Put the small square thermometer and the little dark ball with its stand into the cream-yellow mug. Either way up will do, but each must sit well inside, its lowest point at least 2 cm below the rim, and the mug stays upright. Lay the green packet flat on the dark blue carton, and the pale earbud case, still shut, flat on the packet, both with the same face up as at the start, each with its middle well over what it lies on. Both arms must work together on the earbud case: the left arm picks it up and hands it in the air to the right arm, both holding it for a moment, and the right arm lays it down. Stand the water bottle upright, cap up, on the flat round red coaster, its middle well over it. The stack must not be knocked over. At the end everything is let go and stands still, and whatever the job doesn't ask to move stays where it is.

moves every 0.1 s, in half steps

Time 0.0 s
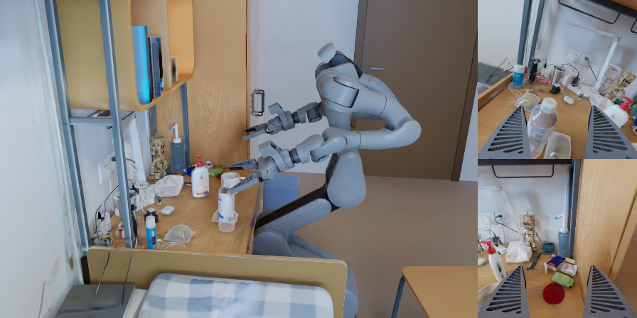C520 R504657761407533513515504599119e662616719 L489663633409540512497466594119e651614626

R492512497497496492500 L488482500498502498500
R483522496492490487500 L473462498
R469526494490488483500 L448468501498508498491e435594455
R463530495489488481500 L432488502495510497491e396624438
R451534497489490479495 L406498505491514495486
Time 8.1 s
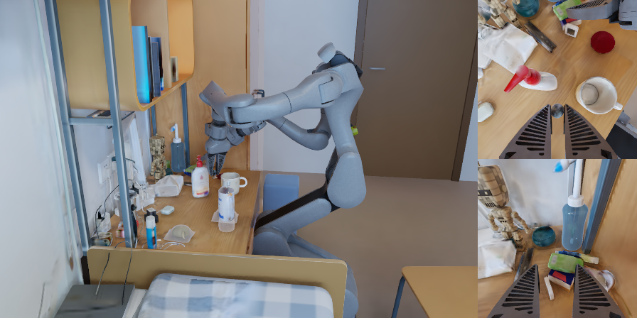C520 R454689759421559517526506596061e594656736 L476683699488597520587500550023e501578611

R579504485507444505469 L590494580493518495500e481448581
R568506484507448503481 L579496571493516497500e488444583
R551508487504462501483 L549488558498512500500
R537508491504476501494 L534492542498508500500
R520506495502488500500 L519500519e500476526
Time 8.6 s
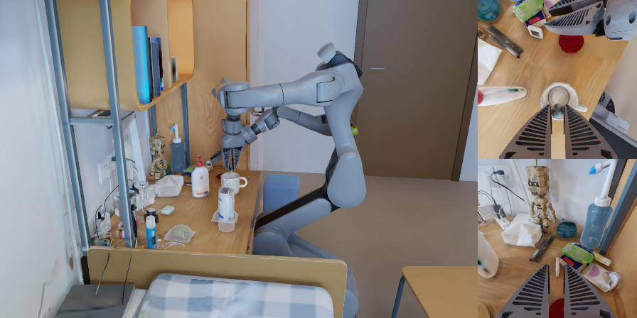C520 R466689755417556491491503600028e615651764 L491683711493598516591499541023e498570626

R510504503 L505498509e502480512
R503500504 L495494507
L499498504
L501498504
L501498504
L501498504
hold
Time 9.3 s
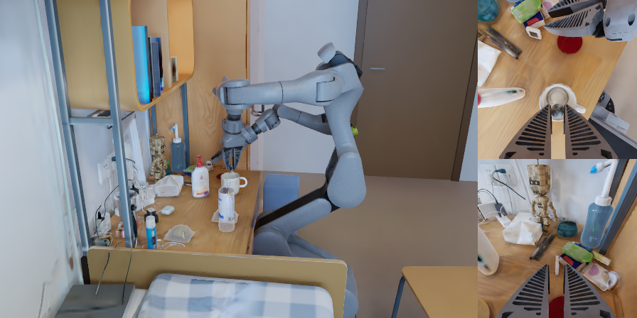C520 R466689755418556491490503600028e615650765 L491683712493598516591500541023e498569627

hold
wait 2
R483522496 L499524504
R467544495500502500500 L497550508
R453550497 L503568510
R448546501501504504500 L505570509e499518522
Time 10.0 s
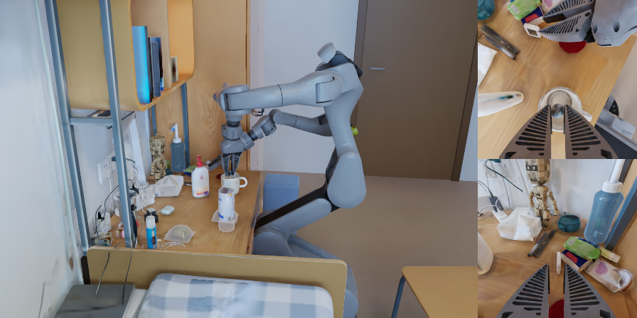C520 R461699754418557491491503600028e612651764 L490692714493598516592500540023e498574630

R454538501 L507558507e499504522
R460532500 L495536511
R470520500 L495526507
R478510499 L502526502
R486502498500500502478 L504518499500500498514
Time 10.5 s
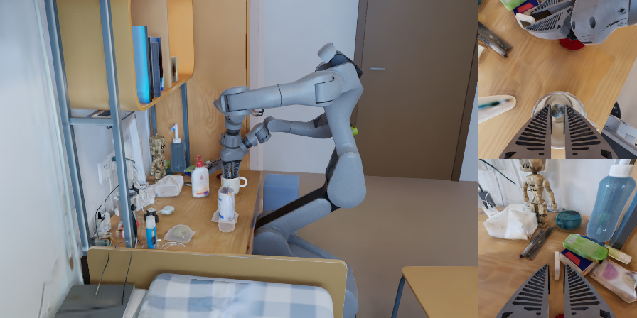C520 R455706754418556492492504600020e608653763 L490700715493598517592500540025e498575633

R490498497500500502478 L504510499500500498507e501490506
R492496497500500502494 L504506497e501488504
R492496497 L496498503
R493496497 L501468496
R493496497 L505438489
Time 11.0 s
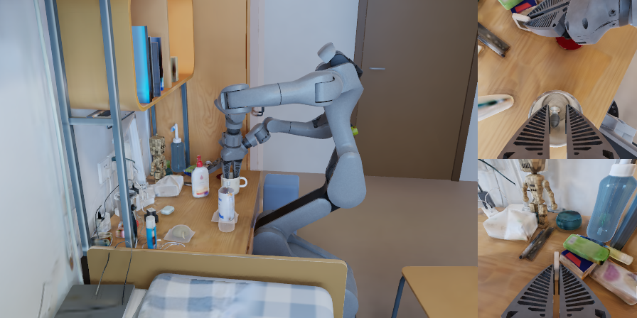C520 R454706754418556492492504600008e607653763 L491697715494598517592499540030e498572633

R496464499 L501420482
R498434500 L499418480
R508414489506490497500 L470432462501490504504
R520410471509480495500 L441450444503480506500e512446444
R539418446517462491500 L415478427505472505511e512468430
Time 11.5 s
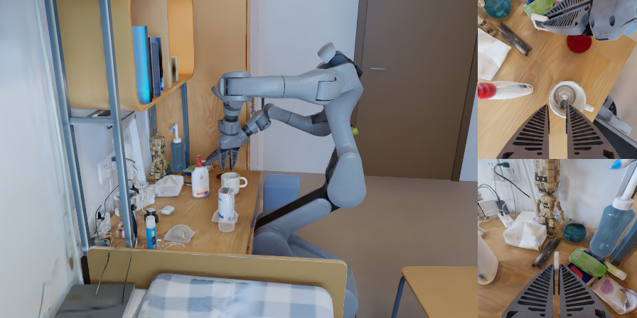C520 R458690748421559485481500598008e602651769 L485682707490598517588500548034e500561623

R556434425524446486500 L400494421507466505509
R563452430528440486500 L392514410505462505513
R563464434530440486500 L390526409505462503510
R563476446530440486500 L390530407507460503514
R558476457530440486500e421374610 L389532405507460503510
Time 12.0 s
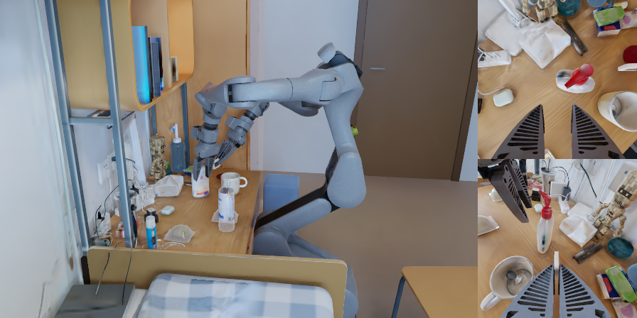C520 R477683727446575462432488572008e587634793 L457685686480596518569501573055e502563607

R554482468529440488500e419368595 L389534405505460505514
R540476484529442492500 L391534405505460505510
R529478488525448494500 L405530415507464503512e507534477
R516472488520456497500 L414528423504468501508e504534485
R506478489514470500500 L445528441502478500507
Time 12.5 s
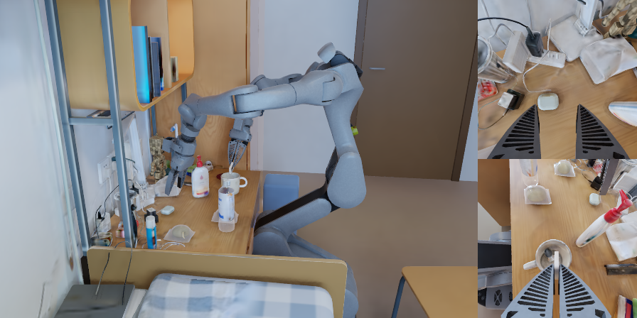C520 R492683721475588460406487531008e572614805 L432690667470594515544499590073e504569601

R501482490510480501500 L470524458500486500500
R499488492504490501500 L485512482502492500500
R493488497 L493506493
R496496499 L499504496
R496496501 L499502496
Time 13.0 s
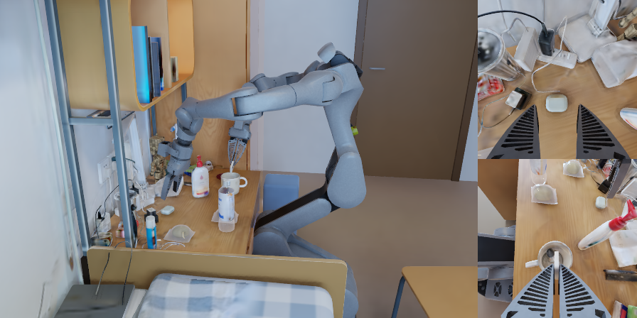C520 R493682720477589461404486524008e568612805 L429692664470594514540499592075e504571601

R498498500
R498498498
hold
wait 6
R495532491 L494530503
R487562480 L489560506
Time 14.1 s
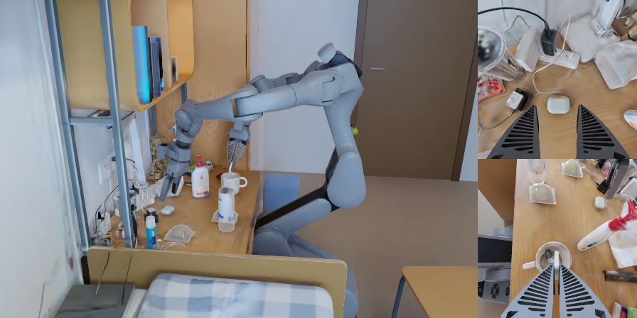C520 R492685719476589462404485525008e568614804 L427696663469594514539499592075e504572602

R488574473 L492574511
R488570473 L492572513
R491552481 L495554511
R496532486 L499536508
R497516494500498500509 L499518506
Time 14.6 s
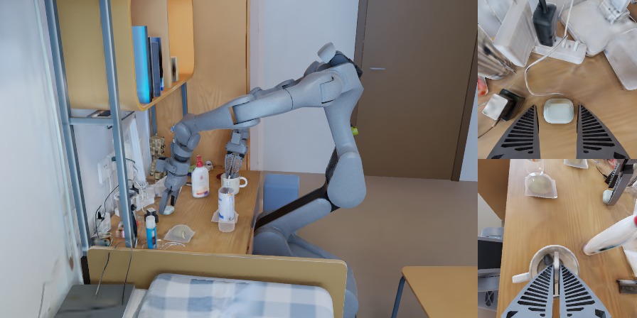C520 R489697714476589461404485524009e567620800 L425709664470594514539499592075e501579608

R500508498500498500509 L499508506
R500506502502500500506 L499504504500500500473
R500506502 L501502504500500500473
R506476515 L503502504500500500489
R512444529 L503500504498500500494
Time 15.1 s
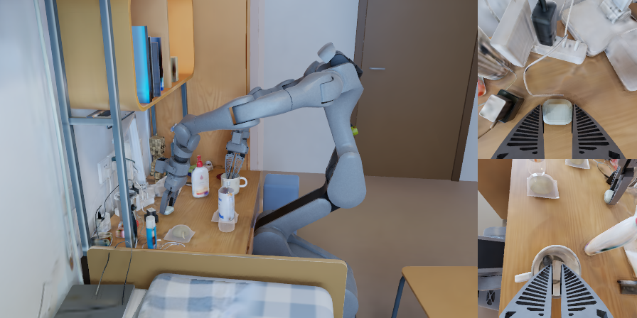C520 R490695715477589461404486524015e568619800 L425710665469594514539499592055e501580609

R514424530498502500500 L502500502498500500494
R518424530498504500500 L502500502500502500494e501508496
R515440508489512506512 L507470505500502500504
R516456486477520509512 L516444502
R523480466469524509519 L532420512500510500500
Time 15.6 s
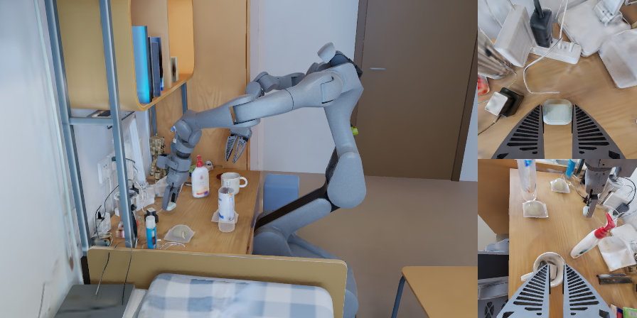C520 R490675715465581453409482536028e577613806 L428704666470594514541499591055e502578605

R526494456465526507514 L551416519500516502500
R527502450463528507521 L574422526500520502500
R529506447461528508515 L589426528500524502500
R531508437457530510524e637570456 L602432532500528500500e530488445
R532506429451534511518e653610423 L608434535500530502500e529492451
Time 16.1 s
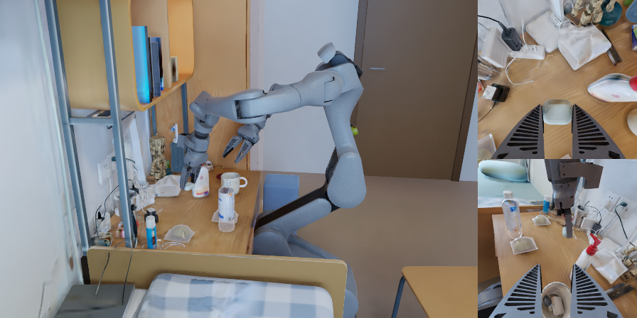C520 R490669702441555441424486563062e603617805 L450685674473594520558499581055e508570593

R530498425447538510523e649594414 L624452531500530500500
R521490434451534509515 L622448535500530500500
R511488452467524509513 L598444532500528502500
R504492473479516507508 L583450528500526502500
R500496488488508504505 L557462520500518502500
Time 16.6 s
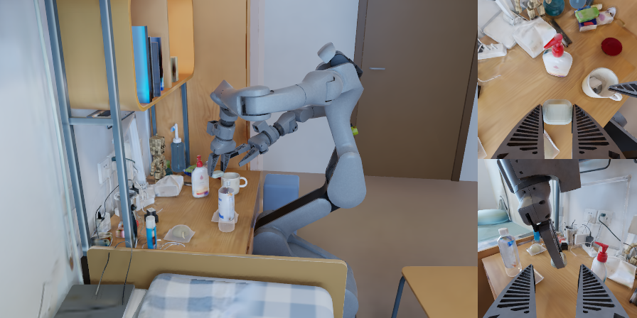C520 R492666690424531443440503580085e626630790 L478675681480595526576498565055e513567587

L536472513501512504500
L513482506501506504500
L500490502e500482502
L494492501e501482504
L486486504
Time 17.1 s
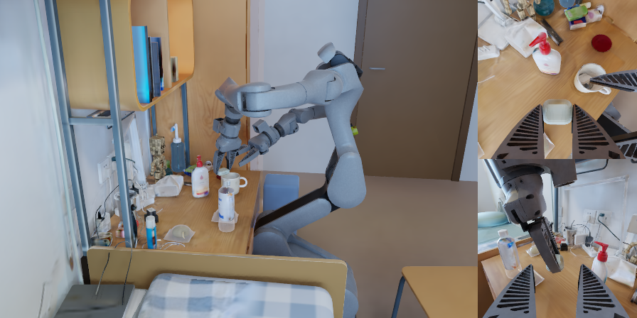C520 R492666689424531443441504581085e627631789 L482674682481595527578498562055e513564587

L488490504
L492494503
L496496501
L496496501
L496498501
hold
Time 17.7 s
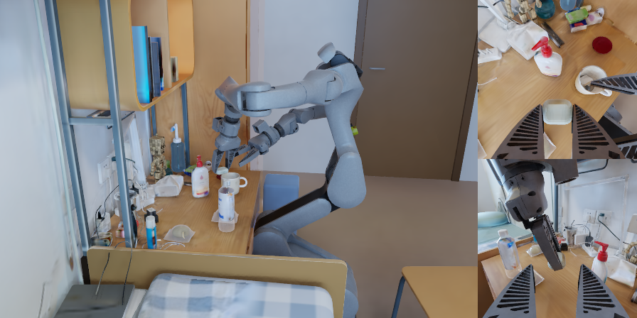C520 R492666689424531443441504581085e627631789 L481673683480594527578499562055e513563587

hold
hold
R475510481500500500488
R450522463500500500488
R433514467503500504494
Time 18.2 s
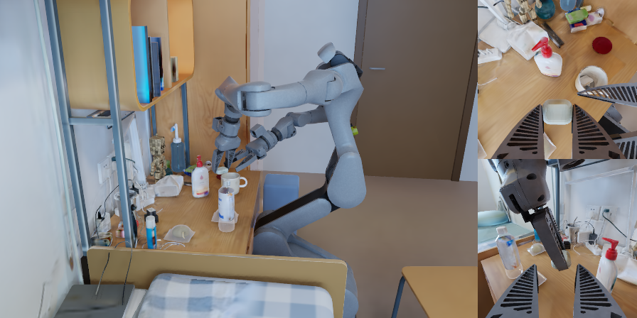C520 R488670684425532442441505580073e622637785 L481673683480594527578499562055e513563587

R433506471
R452502479
R466498487
R483498494500500500467
R493498497500500500466
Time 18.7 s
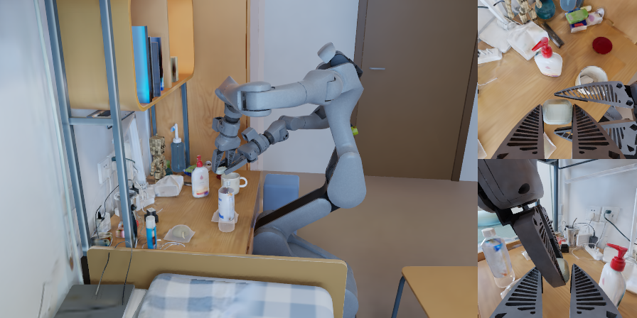C520 R480672680424531443441504581051e615644779 L481673683480594527578499562055e513563587

R498498498500500500484
R498496498500500500494
R500496498500500500493
R500496498500498500493
hold
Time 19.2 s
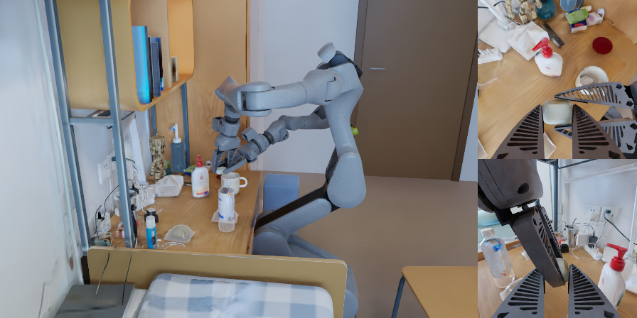C520 R480672680424531443441503581046e614644779 L481673683480594527578499562055e513563587

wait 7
R500498498500500500504
hold
R500498498498500500490
L502500500500500500515
R500498500498500500504 L502500500500500500515
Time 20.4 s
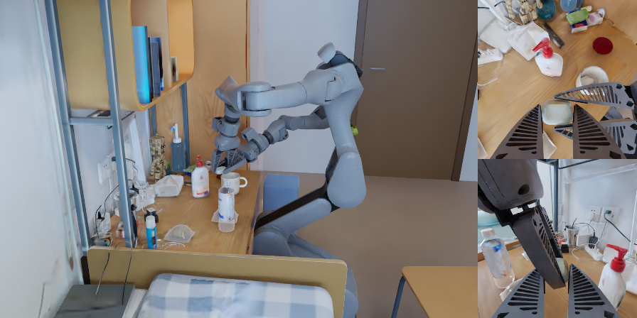C520 R480672680424531443441504581046e614644779 L481672683479594527578499562063e514563587

L502498500500500500510
L504498499e499484504
L509470491e510466497
L512436484
R509490533502506500490 L495428466500496502500
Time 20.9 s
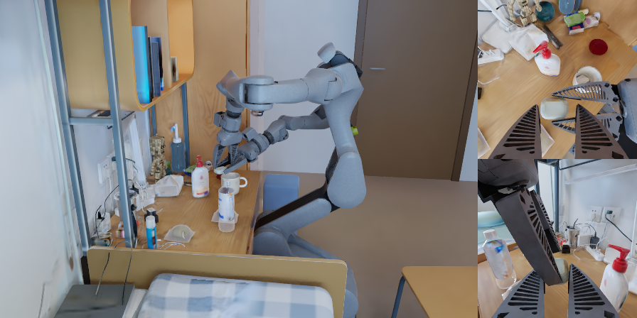C520 R480671681424531443441504581046e615644779 L483665681480594527578498563068e516558585

R519480564502510500490 L477432455501492504500
R503480591500520500504 L443466440501484504500
R481486604500528498500 L411496430503478506500e528498472
R462490615500534498500 L394522422503472506500e521512477
R452498618500536498500e519514467 L388528423503470506500
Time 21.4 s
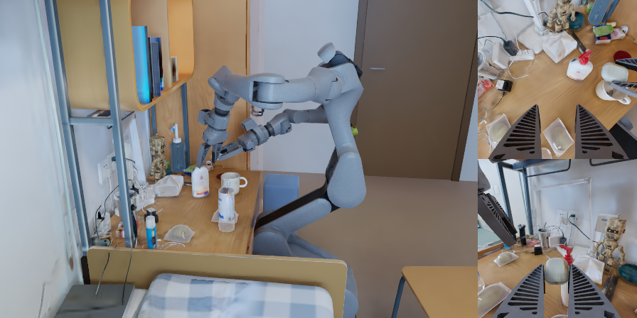C520 R473665707412530462461503592046e622639781 L464661665472593525566500575068e523556578

R447514621500538498500e512524456 L388540423505470503500
R445524623500538498500 L390548423505470503500
R443534625500538498500 L399544432505472503500
R441538626500536500500 L413540440505476503500
R439544622500536502500 L437528457502484502500
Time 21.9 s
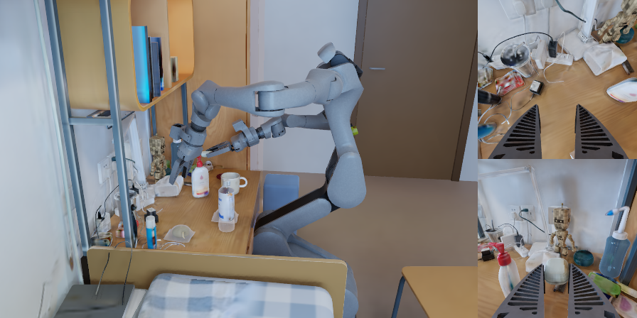C520 R459674739405532493494504600046e622645772 L439670649463590521547499588068e522561577

R438546620500536502500e466536446 L460520471500490502500
R443556611500534500500e459536443 L478512489e496514503
R443560609500534502500 L493506497
R448564586500526502500 L503510495
R451562566500520502500 L503508493
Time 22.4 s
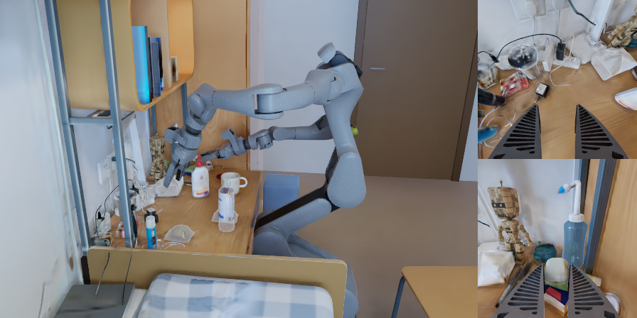C520 R446690766407532519521503598046e612653761 L435672647462590521545498590068e521563578

R461550536500510502500 L501506494
R471536512 L501504494
R480522501 L501502496
R486512500
R490502497
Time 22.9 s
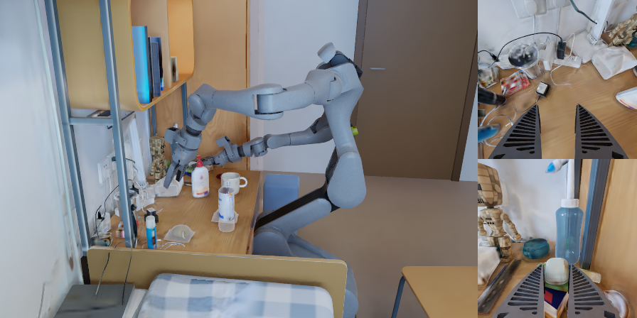C520 R442698770408531522524504597046e607654758 L435672647462590520545499590068e521563578

R493498495
R495496495
R495496495
R495496495
R497498496
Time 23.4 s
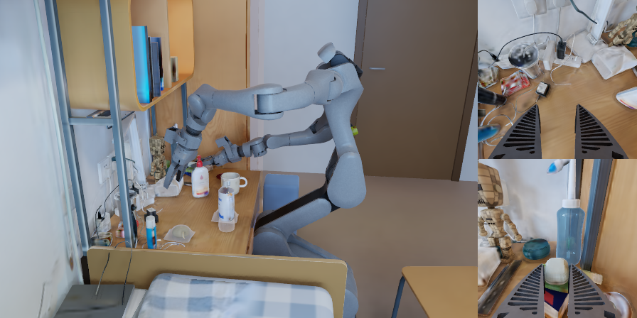C520 R441698769407531522524504597046e606654757 L435672646462590520545499590068e521563578

hold
hold
hold
R500498500500500500530
R500498500500500500531
R500498500500500500519
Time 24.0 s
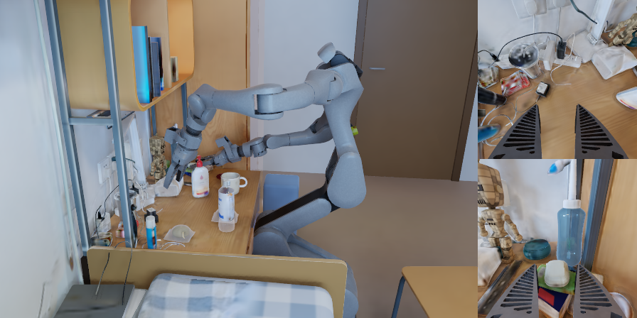C520 R441698769407531521524504597073e607654758 L435672646462590520545499590068e521563578

hold
R520474497
R535450493
R555454476500494498500
R564462454500486498500
